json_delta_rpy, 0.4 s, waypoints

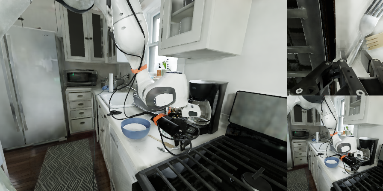R 529 -321 25, 18 -12 -98, 54 84 0, 32. Camera 16 -403 365, 85 47 -21, 49 -87 4

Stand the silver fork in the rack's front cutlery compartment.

{"arm": {"position": {"x": 8.8, "y": -6.0, "z": -13.7}, "rotation": {"roll": -0.7, "pitch": -0.8, "yaw": -0.1}}}
